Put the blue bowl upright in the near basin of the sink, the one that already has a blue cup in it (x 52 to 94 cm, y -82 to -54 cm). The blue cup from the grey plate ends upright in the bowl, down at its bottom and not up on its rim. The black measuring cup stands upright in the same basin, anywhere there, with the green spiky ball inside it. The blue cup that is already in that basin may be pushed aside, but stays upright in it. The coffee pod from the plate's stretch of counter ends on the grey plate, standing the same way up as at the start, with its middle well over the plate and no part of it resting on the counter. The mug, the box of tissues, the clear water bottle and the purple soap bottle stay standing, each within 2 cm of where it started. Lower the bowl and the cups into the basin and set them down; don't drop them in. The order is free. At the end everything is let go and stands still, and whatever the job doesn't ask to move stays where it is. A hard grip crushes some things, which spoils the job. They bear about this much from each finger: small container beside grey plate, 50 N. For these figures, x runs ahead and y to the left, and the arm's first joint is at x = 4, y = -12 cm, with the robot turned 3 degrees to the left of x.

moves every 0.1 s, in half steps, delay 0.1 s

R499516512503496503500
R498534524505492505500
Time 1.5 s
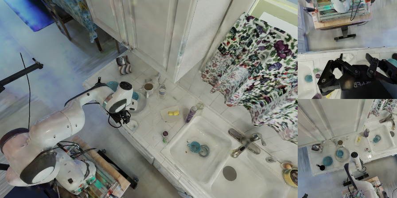C563 R453755344478596482433499574087e395646272

R497554545508488508486
R492568562512486511486
R491574572513484512489
R491570582515482512500
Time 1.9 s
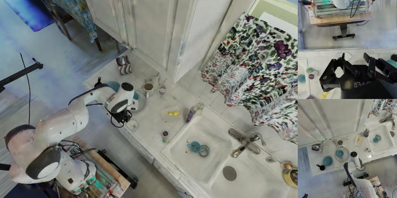C563 R452762348476596484429494570074e398647276

R493562589515480514500
R496554594515480514500
R498546603515480512488
R499540607517480513488
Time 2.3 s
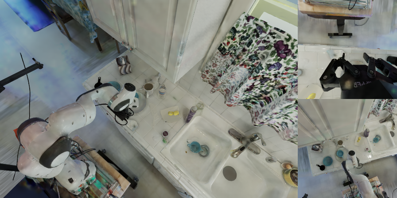C563 R450772360472595488423485562070e405650286

R498536611517482513492
R499528614517482513500
R499520615517482513500
R498516617517482513500
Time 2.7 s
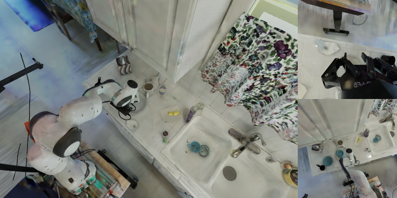C563 R449777373467594493419476553061e410654294

R498510619518482511489
R496506619518482511489
R496502617515482512492
R494500616515482512500
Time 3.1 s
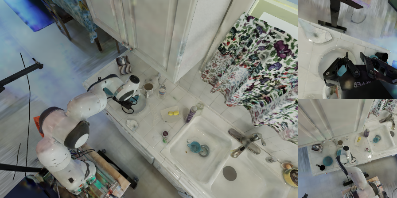C563 R448779388464593498416469544050e415659302

R494500616515482512500
R493502614515482512500
R493504614515482514489
R493504614515482514489
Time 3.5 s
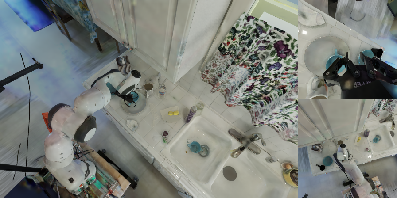C563 R447779401461592501414463535049e419665308

R494504610515482512492
R495504583512486511500
R495504575510488509500
R495502567510490509500
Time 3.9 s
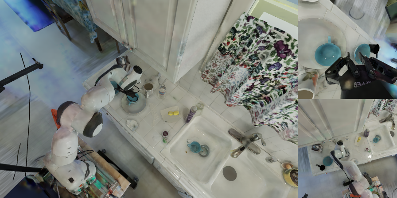C563 R447781414458590504413458526039e423672315

R496500563510490509500
R496498557508490508500
R497496543506492508500
R496496538504494507500
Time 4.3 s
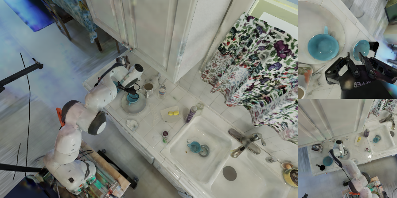C563 R446782422455589507413455521039e425678319

R495496534505494505500
R493496533505494505500
R493496533505494505500
R493496533505494505500
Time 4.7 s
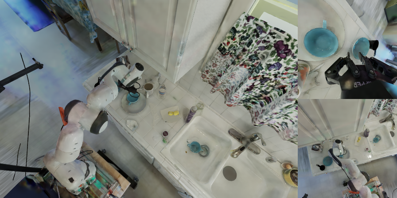C563 R446783425455589507413454519039e426680321

R493498533505494505500
R495496526503496505500
R495496519503496505500
R496494515501496504500
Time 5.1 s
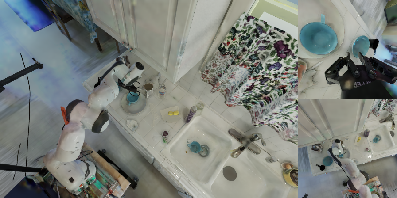C563 R446783427454589508413454517039e426682322

R496492514501496504500
R495492511
R495492511
R496494509
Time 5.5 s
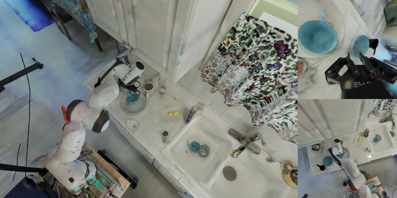C563 R446783428453588508414453516039e427684323

R498496506
hold
hold
hold
